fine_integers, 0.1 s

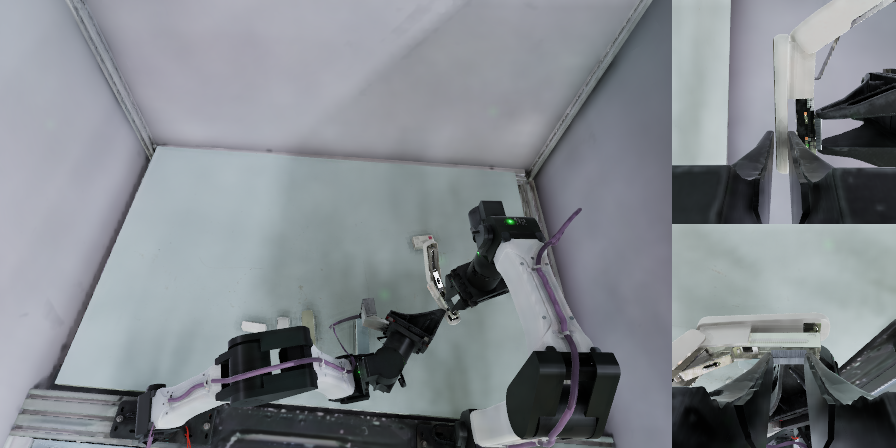R 254 -269 154, 1 -7 -100, -91 -42 2, 24. L 241 -238 113, 88 -48 1, -1 1 100, 9. Camera -84 -28 938, 54 2 -84, 7 -100 2
25426,-26866,15353,26019,-16567,650,2378,24059,-23840,11282,13929,8277,8352,898

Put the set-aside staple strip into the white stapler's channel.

25325,-26965,15276,26092,-16528,767,0,24060,-23840,11278,13930,8277,8352,0
